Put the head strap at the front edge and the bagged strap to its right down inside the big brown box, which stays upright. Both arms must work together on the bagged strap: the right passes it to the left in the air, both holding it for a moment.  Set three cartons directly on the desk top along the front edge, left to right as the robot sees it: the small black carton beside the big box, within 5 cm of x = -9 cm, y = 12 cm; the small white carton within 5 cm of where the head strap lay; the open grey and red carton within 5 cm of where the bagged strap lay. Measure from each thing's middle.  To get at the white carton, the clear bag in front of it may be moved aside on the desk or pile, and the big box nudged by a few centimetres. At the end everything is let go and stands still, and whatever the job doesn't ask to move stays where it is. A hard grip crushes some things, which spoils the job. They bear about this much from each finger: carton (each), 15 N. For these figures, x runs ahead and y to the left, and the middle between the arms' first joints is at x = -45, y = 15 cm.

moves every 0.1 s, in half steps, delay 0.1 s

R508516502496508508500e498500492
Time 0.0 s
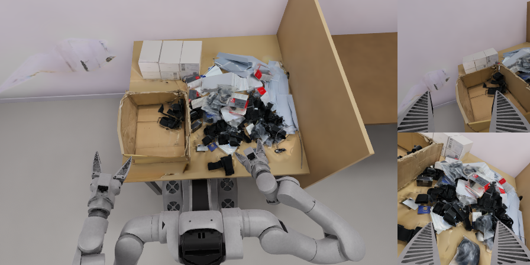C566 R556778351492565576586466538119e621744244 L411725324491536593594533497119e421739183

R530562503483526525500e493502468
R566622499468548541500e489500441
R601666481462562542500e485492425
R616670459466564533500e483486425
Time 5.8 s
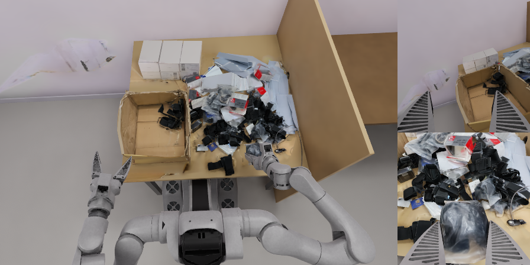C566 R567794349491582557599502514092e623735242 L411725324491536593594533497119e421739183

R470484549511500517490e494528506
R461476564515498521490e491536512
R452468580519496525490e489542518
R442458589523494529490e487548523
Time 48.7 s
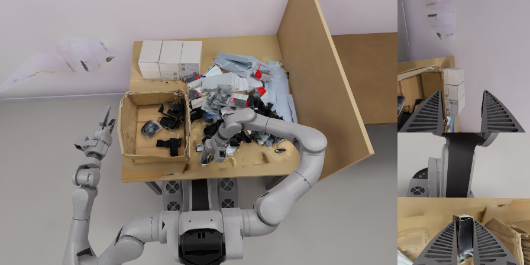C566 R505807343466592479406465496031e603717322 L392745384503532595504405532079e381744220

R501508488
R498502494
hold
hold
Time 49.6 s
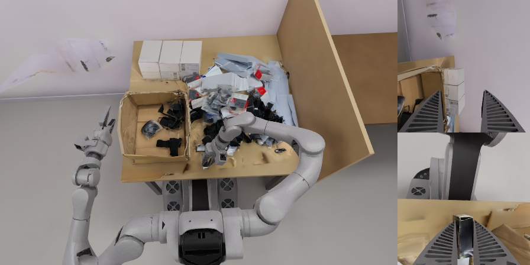C566 R505812343466592479406465496031e603721322 L392745384503532595504405532079e381744220

R498532500
R498532500
R500532500
R500526498
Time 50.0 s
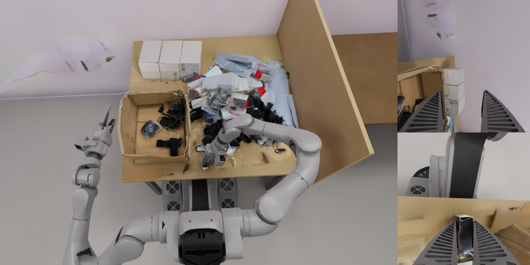C566 R505818344466592479406465496031e602724322 L392745384503532595504405532079e381744220

R498514498500500502524
R498506498500500502524
R504488500498500502515
R508474502
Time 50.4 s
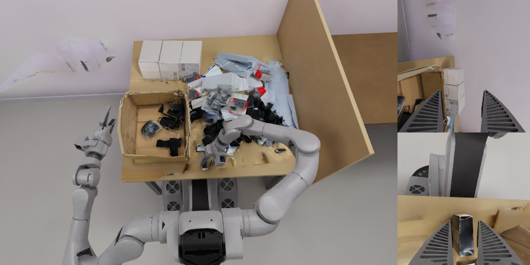C566 R505820343466591478407464496053e602724322 L392745384503532595504405532079e381744220

R515448515500502500500
R521428525502506500500
R526420547502516500500
R531420563502526500500
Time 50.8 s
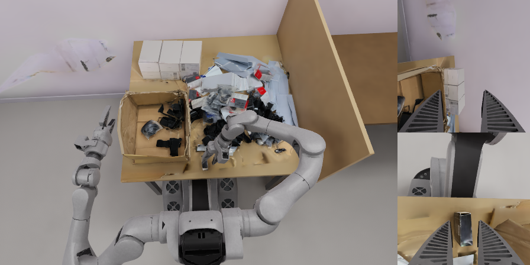C566 R509808347465591479407464501053e605720320 L392745384503532595504405532079e381744220

R531430577502534500500
R530438583502538500500
R530442583502538500500
R530442583502538500500
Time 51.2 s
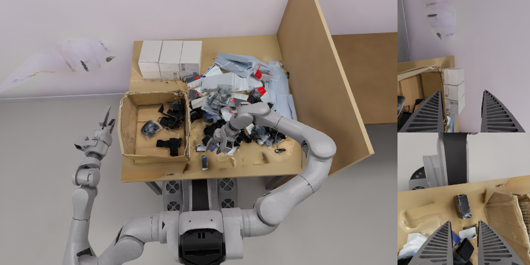C566 R515796360461591488409465523053e609715317 L392745384503532595504405532079e381744220

R530442583502540500505
R530442581502540500505e511462488
R532442582502538500505e506460490
R530436587504538500500
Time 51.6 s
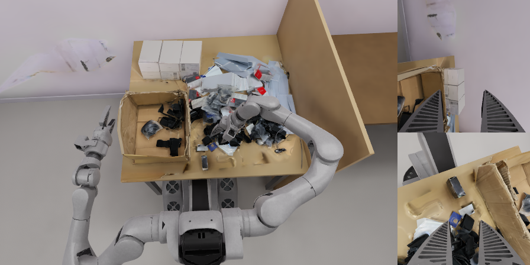C566 R522786375460591498418465546058e611710315 L392745384503532595504405532079e381744220

R527446573502534500500
R523456561502530500500
R516466545502522500500
R513474531500516500500
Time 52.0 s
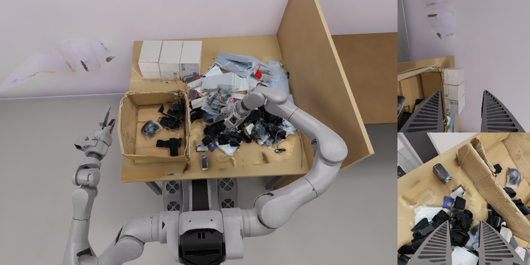C566 R526778386461592507429465561059e611706314 L392745384503532595504405532079e381744220

R505484516500508502500e498478500
R502490508e500482498
R496486508
R496490506
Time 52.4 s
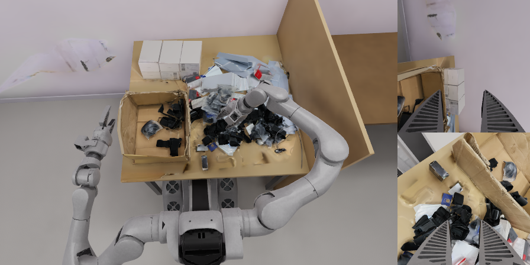C566 R528777388461592508431465563059e611704314 L392745384503532595504405532079e381744220

R496494504
R496494504
R496496502
R498496502
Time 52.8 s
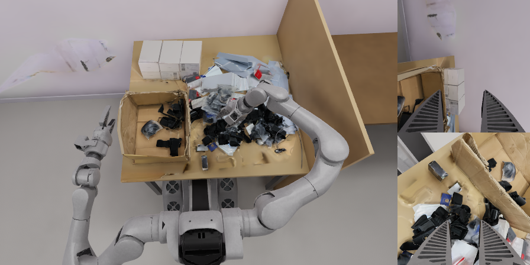C566 R527776388460591509431464563059e611703314 L392745384503532595504405532079e381744220

hold
hold
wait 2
R494500506500502500500e496498506
R477504525498510500500e481492521
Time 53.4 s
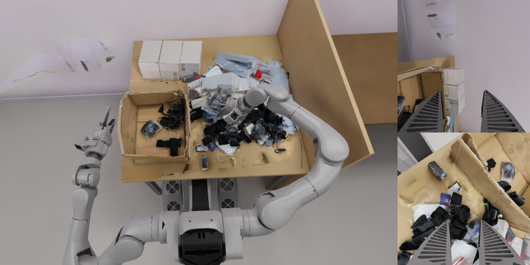C566 R527776388460591509431464563059e609703316 L392745384503532595504405532079e381744220

R454508554496520502500e462486540
R437516575496528502500e443482557
R426528587496534498500e425484567
R420536594498540496500e409484570
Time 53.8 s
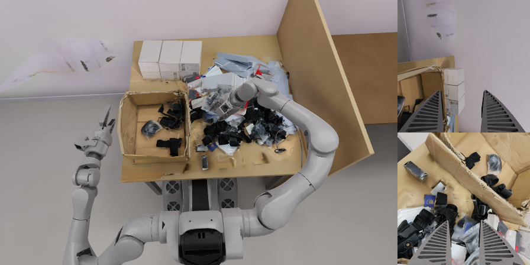C566 R515777403460591515445464575059e599700324 L392745384503532595504405532079e381744220

R418544594498542494500e395488569
R426548587500540490500e387492561
R433546573505538488500e386498551
R443544557507534488500e392502537
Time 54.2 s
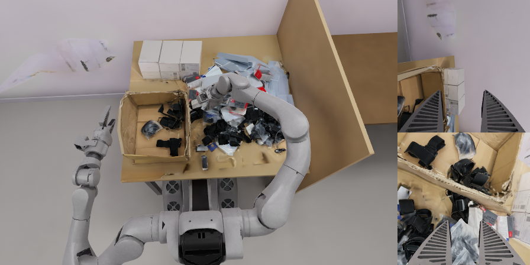C566 R499783421470591527468464588059e580698336 L392745384503532595504405532079e381744220

R456540538505528488500e405506526
R469532525505520488500e423508517
R483522511502512492500e452508510
R496516502500506496500e480506503
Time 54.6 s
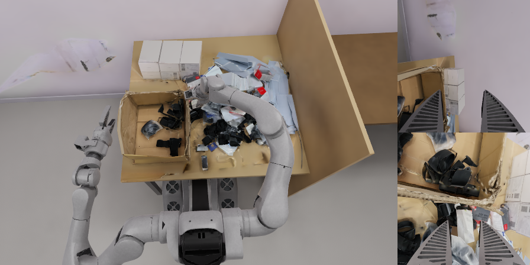C566 R491787427480592534479462590059e566698340 L392745384503532595504405532079e381744220

R504512498
R506510498
R506510496
R506510496
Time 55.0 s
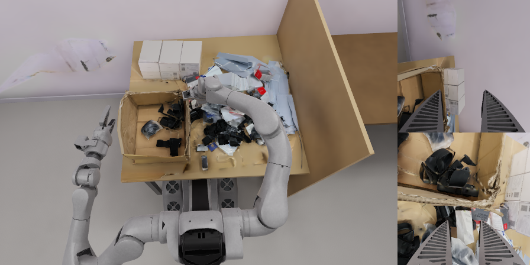C566 R491787427480592534480462590059e564698340 L392745384503532595504405532079e381744220

R506510496
R506508498
R504504498
hold
hold
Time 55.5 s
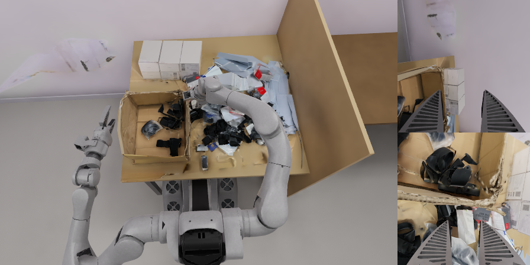C566 R491788427481592534480462590059e564699340 L392745384503532595504405532079e381744220

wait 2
R500512504
R500522510
R500522510
R497522512
R497524514
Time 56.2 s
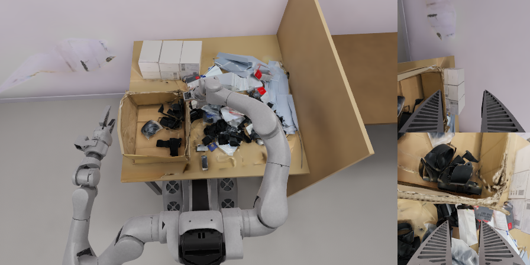C566 R492792428481592534481463591059e563701341 L392745384503532595504405532079e381744220

R495528514
R495528514
R497528514
R497524512
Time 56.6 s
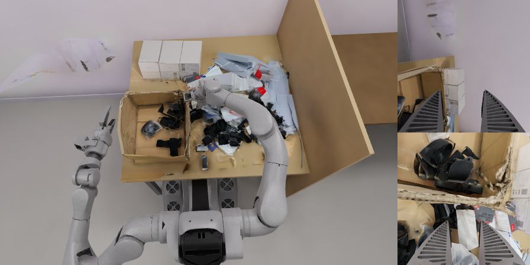C566 R492798431481592534481463591059e561705341 L392745384503532595504405532079e381744220

R497524512
R497526512
R497528514
R495528514
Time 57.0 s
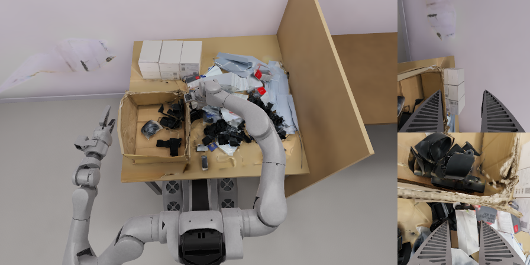C566 R492803433481592534481463591059e559710341 L392745384503532595504405532079e381744220

R495530512
R498530510
R498524508
R498524510
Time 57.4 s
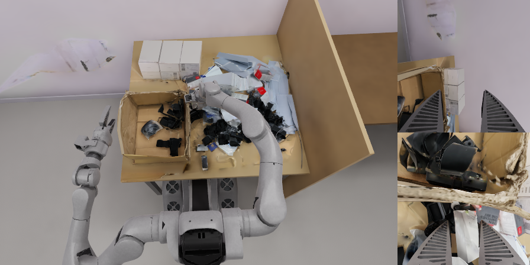C566 R492808435481592534481462591059e556714341 L392745384503532595504405532079e381744220

R498526510
R498530510
R498524508
R498512502500498500495
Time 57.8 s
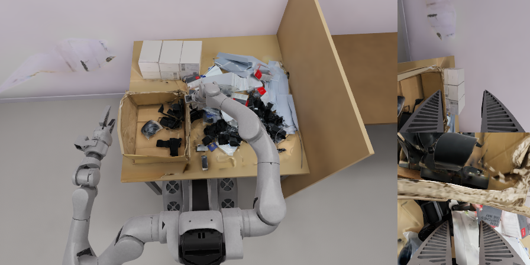C566 R491813437481592534481462591059e554718341 L392745384503532595504405532079e381744220

R498504500500498500495
R498500500500498498495
R500500500500498498495
R498500500500498500495
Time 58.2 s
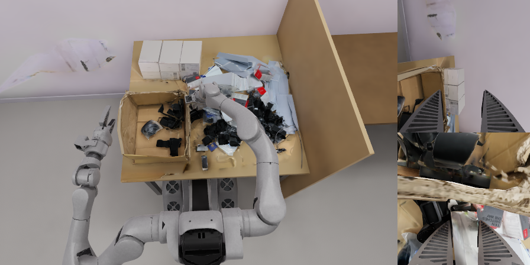C566 R491813437481592534481463591051e553720341 L392745384503532595504405532079e381744220

R500500500500498500495
R500500500500500500495
R500500500500500500495
R500500500500500500495
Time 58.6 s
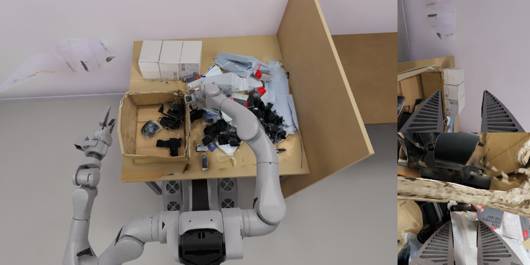C566 R491813437481592534480463591049e553720341 L392745384503532595504405532079e381744220

R500500500500500500508
hold
R498488502500496500500
R494478504500492500500
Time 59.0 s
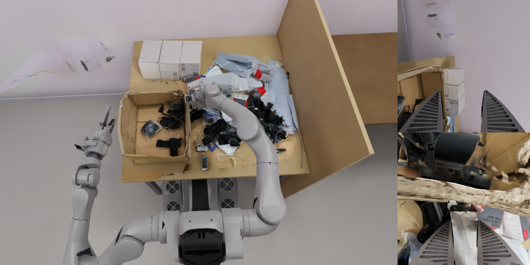C566 R491813437481592533479463590049e553719341 L392745384503532595504405532079e381744220

R494468510500490500500
R493460516502488500500
R493458518502486500500
R495458518502486500500
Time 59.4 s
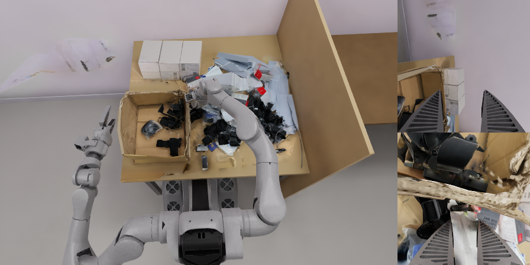C566 R491808438478593531472464589049e552719341 L392745384503532595504405532079e381744220

R499452516502488502500
R501448512502492502500
R512434509
R518426501502498500500
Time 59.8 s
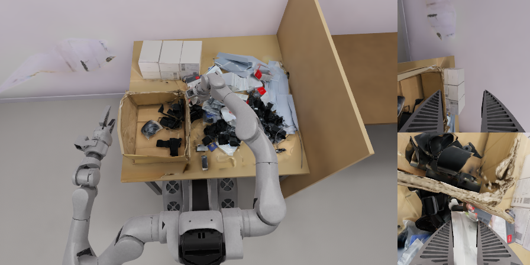C566 R492800440476592530466464587048e553715341 L392745384503532595504405532079e381744220

R527414485
R531408473
R536402462502498502500
R536398452502496502500
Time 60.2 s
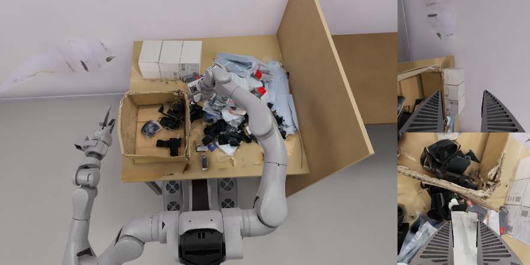C566 R497785433476593528464464586048e565701340 L392745384503532595504405532079e381744220

R533404435504488502500
R531412423504482502500
R530418419502478502500
R528420417502476500500
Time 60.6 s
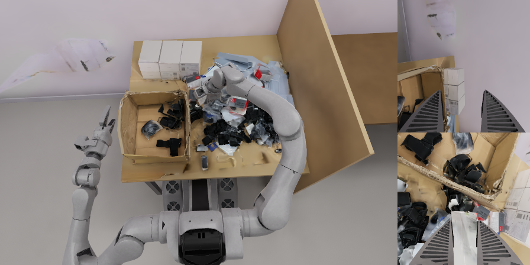C566 R503770418472593526455464582048e581687333 L392745384503532595504405532079e381744220

R526424415502476500500
R526424415504476502500
R526424415504476502500
R526424413502476502500
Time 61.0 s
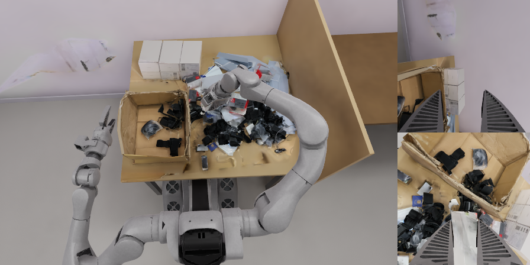C566 R509757400468593521442464573048e594680323 L392745384503532595504405532079e381744220

R521432425502478502500
R519442435502480500500
R514458453502486500500e522478465
R509468468502492502500e513476471
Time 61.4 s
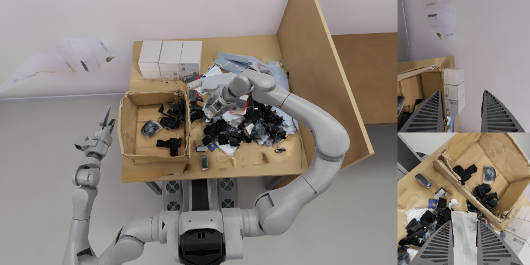C566 R513748387466593516432464564048e602677315 L392745384503532595504405532079e381744220

R499476486
R494484496
R494494498
R494494498
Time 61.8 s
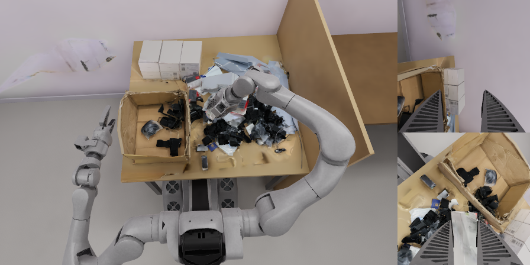C566 R514746385466592516432463563048e603675313 L392745384503532595504405532079e381744220

R494494500
R494494500
R496496500
hold
hold
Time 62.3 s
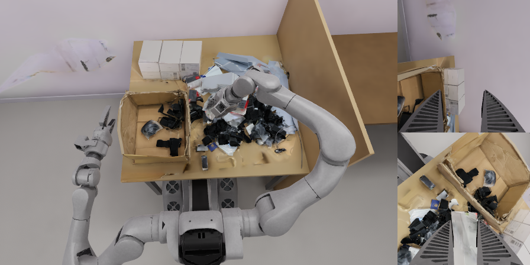C566 R513745385465592517432463563048e603675312 L392745384503532595504405532079e381744220

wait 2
R506508498500498498500e502502498
R520534493502492496500e512514495
R537566486506484492500e527530487
R547598468506476492500e539544480
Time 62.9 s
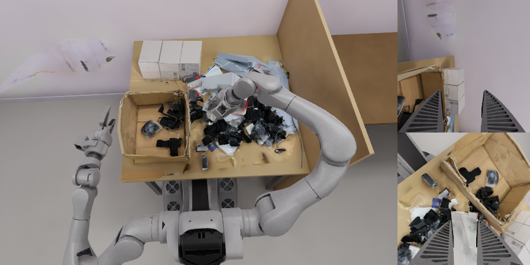C566 R517751384467593517427463558048e606678311 L392745384503532595504405532079e381744220

R551622442502468492500e545558474
R546634414500460494500e547566468
R535638385496456498500e546570460
R522630361494454502500e544572454
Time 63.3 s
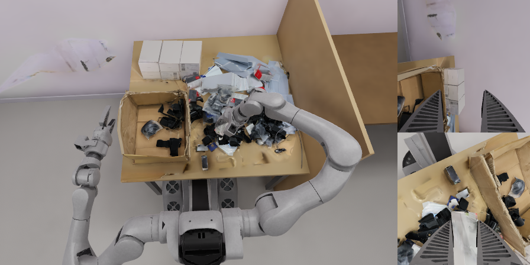C566 R527777369468594510413467536048e614689305 L392745384503532595504405532079e381744220

R511616350492454506500e538570452
R501596348492458508500e530564453
R496574360492464508500e524554457
R493550390494472508500e516542467
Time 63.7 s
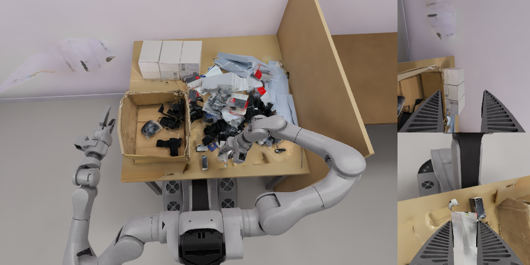C566 R528797341464593495407464511048e620700297 L392745384503532595504405532079e381744220

R495530432496482506500e509526480
R497512470498492502500e502512492
R500504492
R502504498
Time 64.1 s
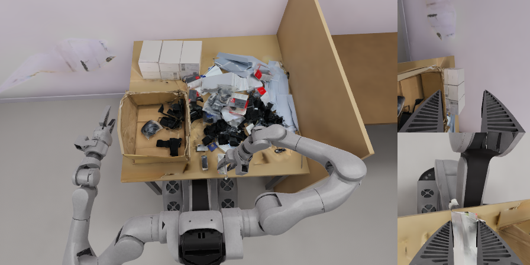C566 R527800333462592490408462504048e622704293 L392745384503532595504405532079e381744220

R502504500
R502504500
hold
hold
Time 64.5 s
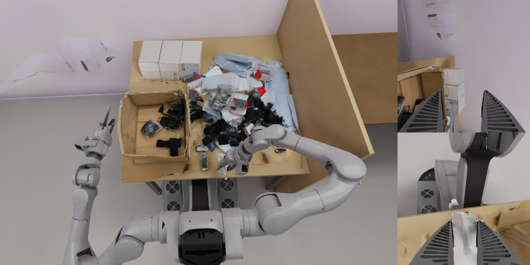C566 R527800332462592490408462504048e622704294 L392745384503532595504405532079e381744220

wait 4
R502512502
R502522506
R498518504
R498522506e493484514
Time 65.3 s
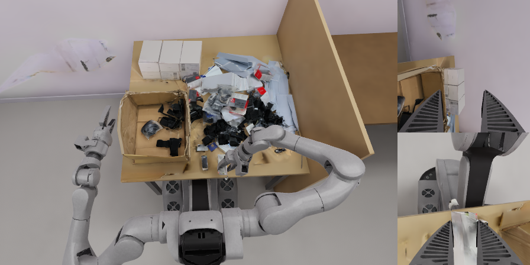C566 R528804333463592490407463504048e621704295 L392745384503532595504405532079e381744220

R498526508e493482518
R503528512
R502528510
R500530506
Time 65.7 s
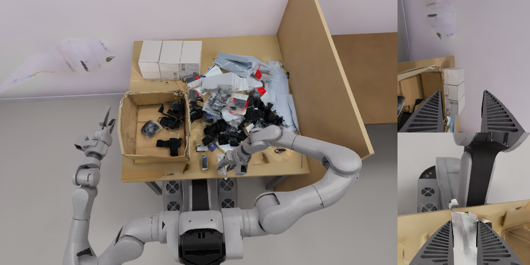C566 R528809334463592490407463504048e620703298 L392745384503532595504405532079e381744220

R500530506
R500530506
R500530506
R500530508
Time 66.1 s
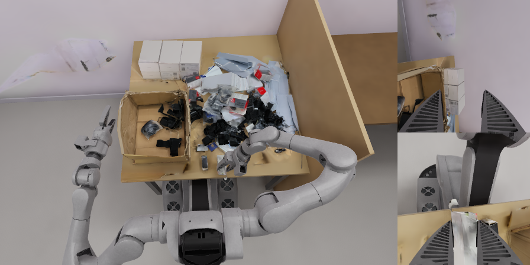C566 R528815336463592490407463504048e619704300 L392745384503532595504405532079e381744220

R500530508
R500526506
R500526504
R500528506
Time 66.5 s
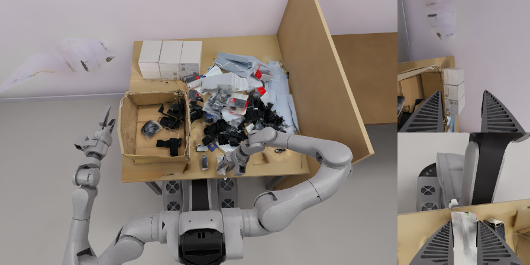C566 R528820337463592490407463504048e618705303 L392745384503532595504405532079e381744220

R500528508
R500516504500502500528
R500506502500502500528
R504484502500500500517
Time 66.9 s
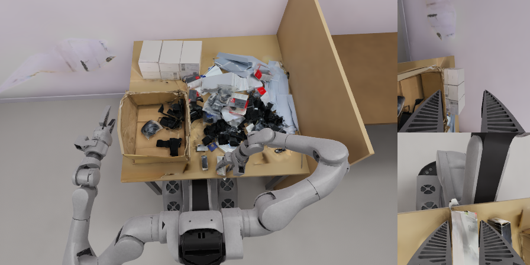C566 R528823338463592490407463504073e617706304 L392745384503532595504405532079e381744220

R510470502
R512440511
R513418519500504502500
R502404546502508502514
